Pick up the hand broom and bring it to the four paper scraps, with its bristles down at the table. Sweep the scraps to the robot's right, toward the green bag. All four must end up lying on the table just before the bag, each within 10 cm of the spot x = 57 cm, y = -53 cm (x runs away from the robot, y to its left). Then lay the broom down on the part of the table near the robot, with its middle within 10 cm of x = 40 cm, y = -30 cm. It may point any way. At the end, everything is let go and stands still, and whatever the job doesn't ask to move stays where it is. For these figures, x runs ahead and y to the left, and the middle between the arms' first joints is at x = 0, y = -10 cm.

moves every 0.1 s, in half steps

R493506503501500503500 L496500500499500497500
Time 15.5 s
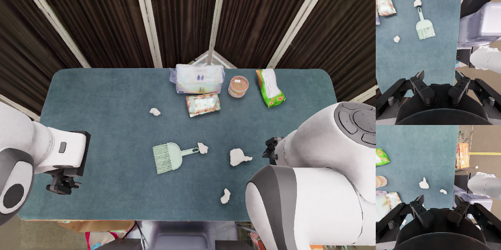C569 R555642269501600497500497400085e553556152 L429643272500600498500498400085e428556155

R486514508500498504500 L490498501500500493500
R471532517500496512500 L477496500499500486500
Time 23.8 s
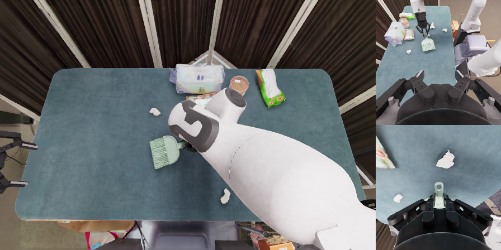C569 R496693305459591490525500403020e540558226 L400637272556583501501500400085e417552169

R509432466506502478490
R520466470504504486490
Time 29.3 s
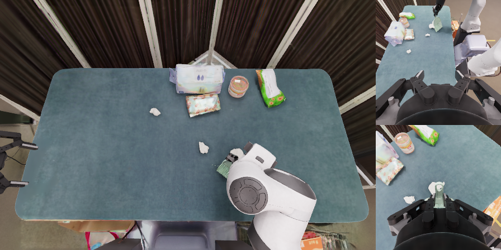C569 R552679284524591535578504437020e593558184 L400637272556583501501500400085e417552169

R572504583499502490490
R570504582501504491490
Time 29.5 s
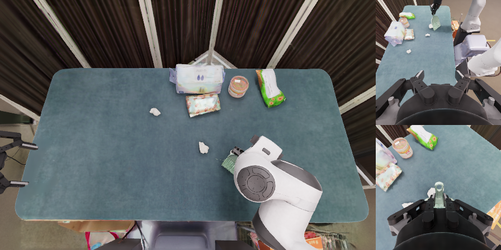C569 R557679290525590535577503436020e590556187 L400637272556583501501500400085e417552169

R567504582502506489490
R565504581501506491490
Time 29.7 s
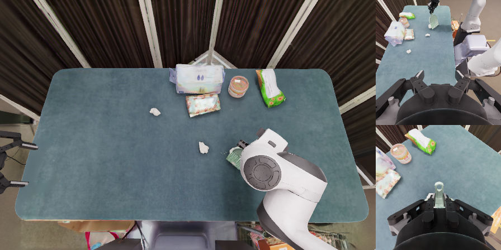C569 R562679295527590535575504434020e587555190 L400637272556583501501500400085e417552169

R564504580499506490490
R565504579499506490490
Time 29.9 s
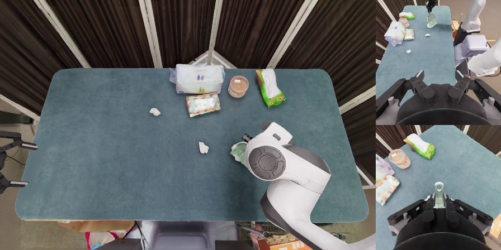C569 R566679300528589536574504433020e584553195 L400637272556583501501500400085e417552169

R567504575498508492490
R566504572497510493490
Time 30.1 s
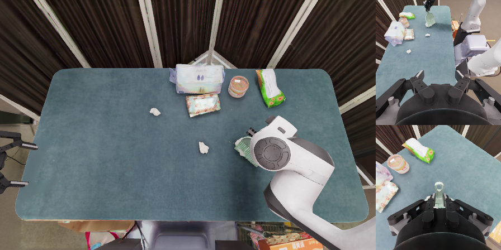C569 R571680305529589535573504431020e579552199 L400637272556583501501500400085e417552169

R567502571497512493490e332482590
R561500565495510492490e287490591
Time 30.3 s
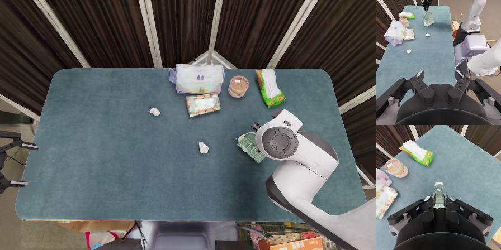C569 R574680310527590534571505429020e572551204 L400637272556583501501500400085e417552169

R554500554497508489490
R566504554499508483490
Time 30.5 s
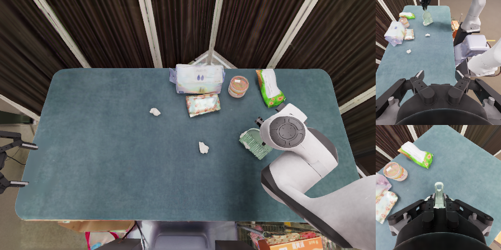C569 R578680313528590532569505428020e560550209 L400637272556583501501500400085e417552169

R570500558500508484490
R576502560500508488490
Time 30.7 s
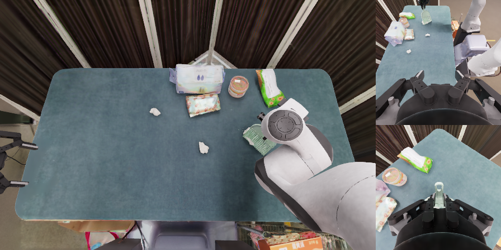C569 R580679317531589533568503427020e552551212 L400637272556583501501500400085e417552169

R583506559498508492490
R589508558499508495490
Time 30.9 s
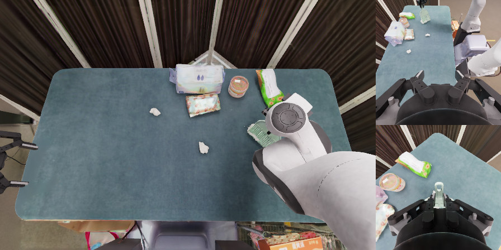C569 R586679322534589532567502425020e547553218 L400637272556583501501500400085e417552169

R585506560498506496490
R581506563
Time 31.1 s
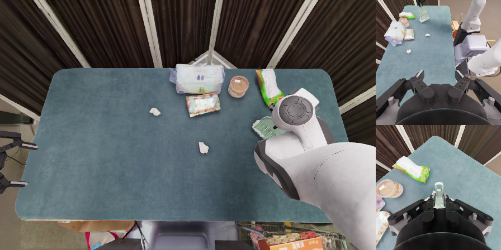C569 R592679326535588531566501425020e547555222 L400637272556583501501500400085e417552169

R577508562
R572510562
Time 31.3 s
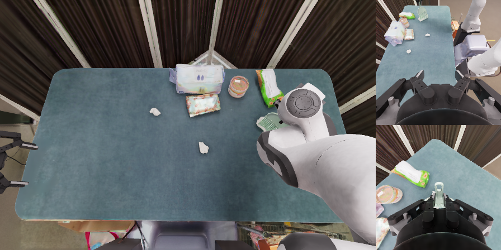C569 R596678329535588531566501424020e547556225 L400637272556583501501500400085e417552169

R567512556
R561512553
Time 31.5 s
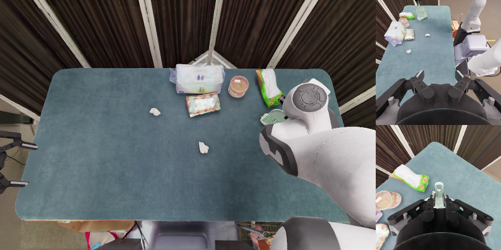C569 R602678334535588531566501424020e549558229 L400637272556583501501500400085e417552169

R539500535496500502490
R521490520
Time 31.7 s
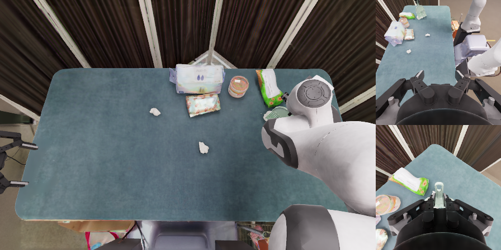C569 R605678337536588532566501425020e550559231 L400637272556583501501500400085e417552169

R488474500493504508490
R463460485491510511490
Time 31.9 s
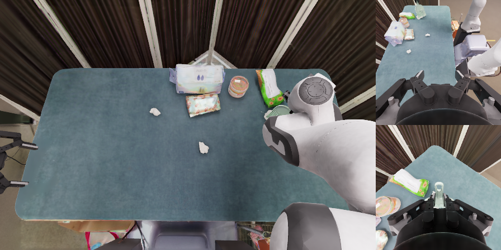C569 R605677337536588531566500425020e550559231 L400637272556583501501500400085e417552169

R434454486491518515490
R413448490490528520490
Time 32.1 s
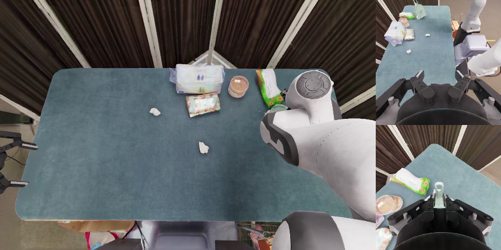C569 R601675337535589528563500422020e550558229 L400637272556583501501500400085e417552169

R404448493489534522490
R403452498488538523490
